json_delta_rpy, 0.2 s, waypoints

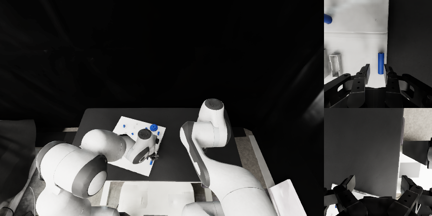R 334 -258 313, 0 0 -100, -100 3 0, 85. L 361 30 61, 1 0 -100, -33 -94 0, 27. Camera -62 -61 1132, 62 0 -79, -3 -100 -2

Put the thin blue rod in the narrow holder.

{"left": {"position": {"x": -1.2, "y": -6.0, "z": -4.6}, "rotation": {"roll": 0.0, "pitch": 0.0, "yaw": 0.5}, "grip": 0.31}}
